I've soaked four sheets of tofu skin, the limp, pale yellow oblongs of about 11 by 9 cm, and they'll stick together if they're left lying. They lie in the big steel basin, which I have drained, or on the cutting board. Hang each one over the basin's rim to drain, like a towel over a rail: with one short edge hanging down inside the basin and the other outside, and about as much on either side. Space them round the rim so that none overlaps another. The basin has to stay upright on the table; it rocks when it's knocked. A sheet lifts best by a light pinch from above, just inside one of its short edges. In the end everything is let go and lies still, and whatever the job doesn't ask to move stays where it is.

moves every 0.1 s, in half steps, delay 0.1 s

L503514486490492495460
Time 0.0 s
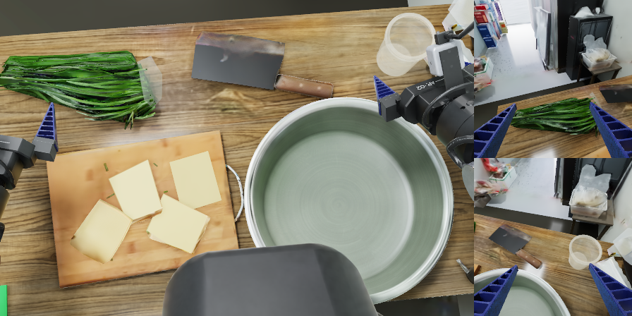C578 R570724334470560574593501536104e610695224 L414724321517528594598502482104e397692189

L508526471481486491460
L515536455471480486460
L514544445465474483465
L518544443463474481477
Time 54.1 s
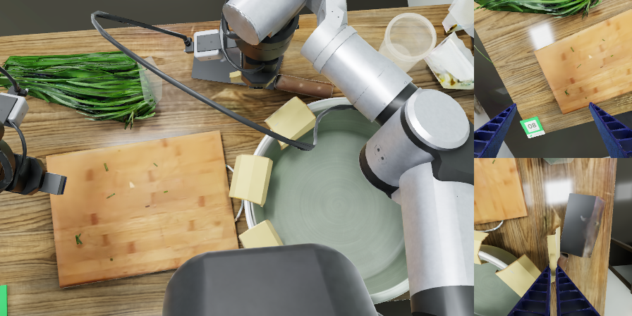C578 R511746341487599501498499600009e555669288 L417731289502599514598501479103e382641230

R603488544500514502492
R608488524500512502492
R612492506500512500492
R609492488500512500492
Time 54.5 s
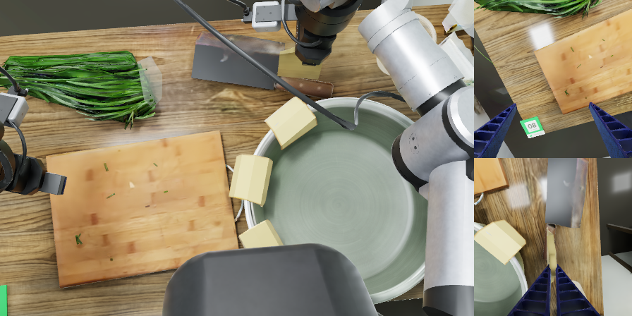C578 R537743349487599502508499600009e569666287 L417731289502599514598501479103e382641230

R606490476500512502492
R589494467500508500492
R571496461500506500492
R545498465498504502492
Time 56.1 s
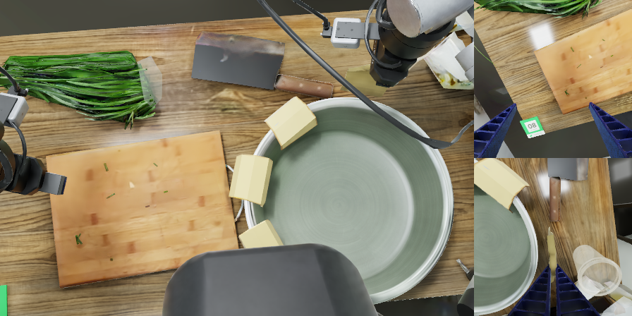C578 R561742338487599503517499598009e594667278 L417731289502599514598501479103e382641230

R489512437
R487516433
R489528435
R490540441
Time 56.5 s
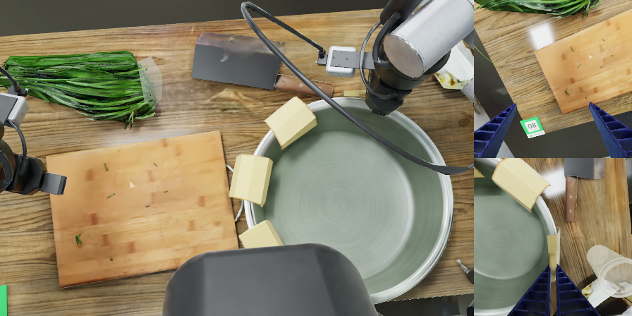C578 R559744326487599503518499598009e602669272 L417731289502599514598501479103e382641230

R493550453
R497554464
R500548480
R499542490
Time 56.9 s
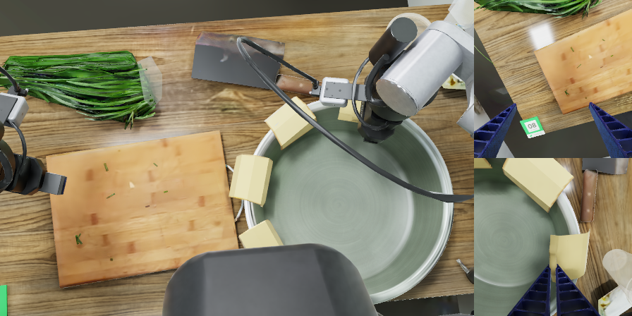C578 R558753318487599503517499598009e605672268 L417731289502599514598501479103e382641230

R500522498
R502508496
hold
hold
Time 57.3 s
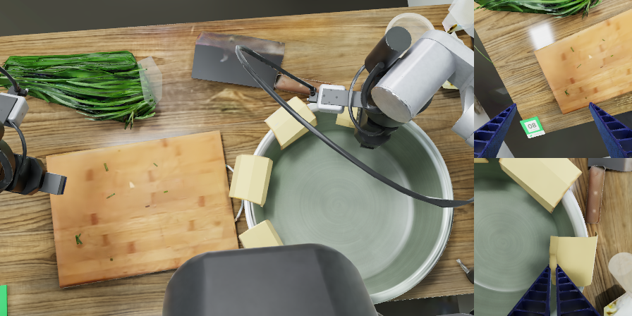C578 R557757317486599503517500599009e604674267 L417731289502599514598501479103e382641230

hold
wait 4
R502500500500502500514
R500500500500502500513
R500500500500500500510
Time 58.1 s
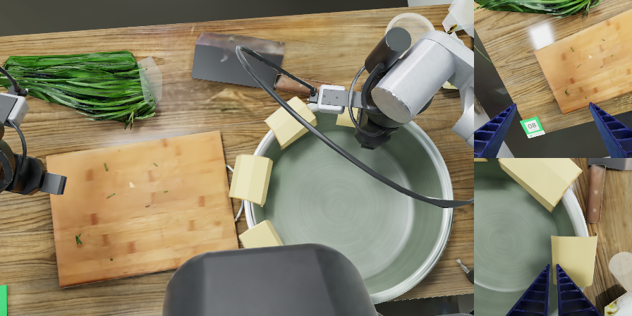C578 R558757317487599503518500598015e604674267 L417731289502599514598501479103e382641230

hold
hold
hold
hold
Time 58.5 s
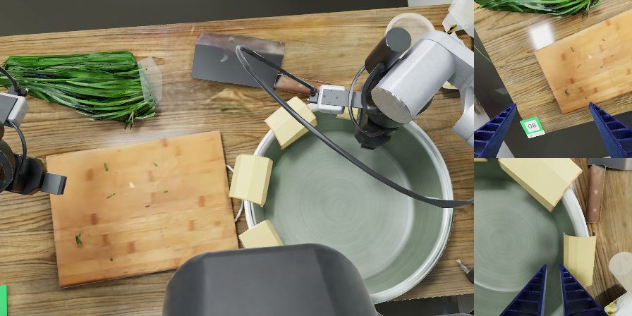C578 R558757317487599503518500598021e604674267 L417731289502599514598501479103e382641230

hold
hold
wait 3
R500476500
R500452500
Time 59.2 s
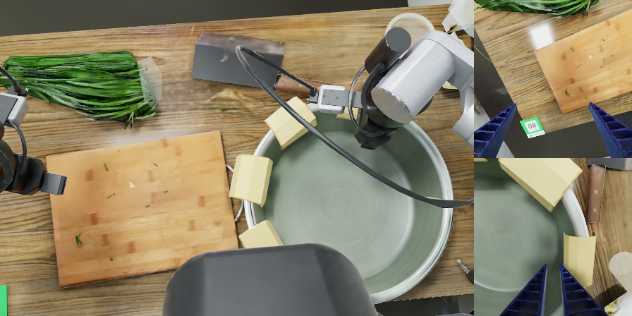C578 R558757317487599502518500598021e605673267 L417731289502599514598501479103e382641230

R514428505502500500540
R528418504502500500540
R556432506502500500540
R576450506502498500540
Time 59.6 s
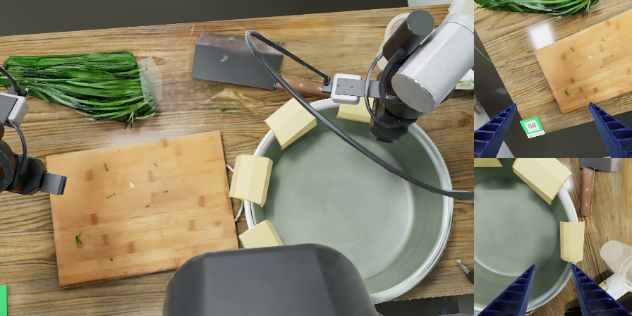C578 R563743317487599503518499598061e609666266 L417731289502599514598501479103e382641230

R570470501500502500537
R550478502500502500520
R524490500500500500506
R508498501
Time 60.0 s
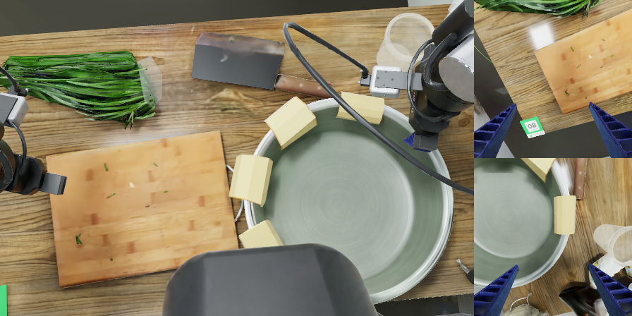C578 R575736318487599504517499598103e614660261 L417731289502599514598501479103e382641230

hold
hold
hold
hold
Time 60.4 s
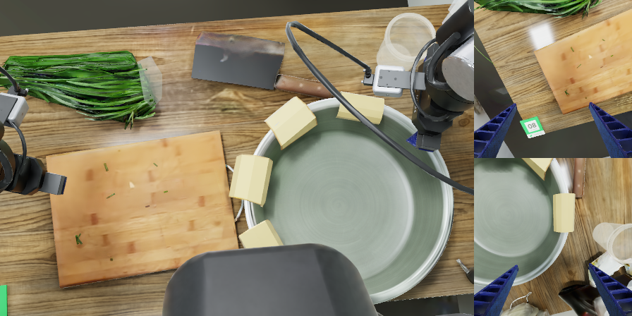C578 R575736318487599503517499598103e614660261 L417731289502599514598501479103e382641230

hold
hold
hold
hold
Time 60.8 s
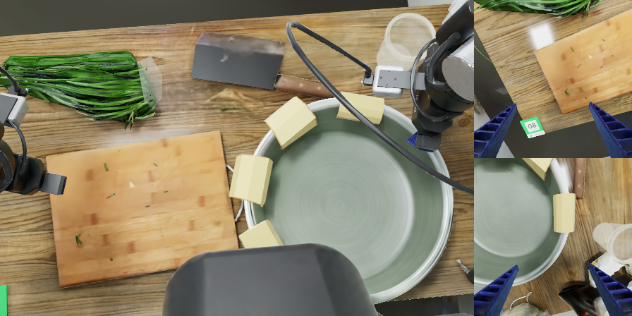C578 R575736318487599503517499598103e614660261 L417731289502599514598501479103e382641230

hold
hold
hold
hold
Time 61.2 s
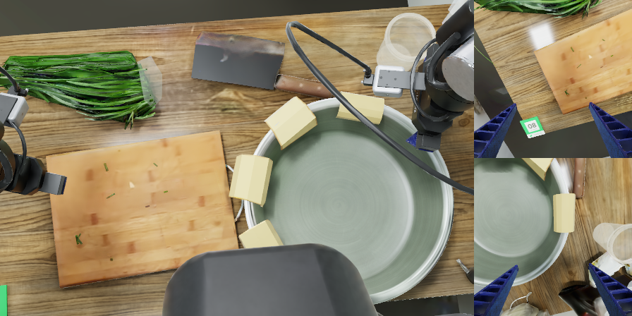C578 R575736318487599503517499598103e614660261 L417731289502599514598501479103e382641230

done
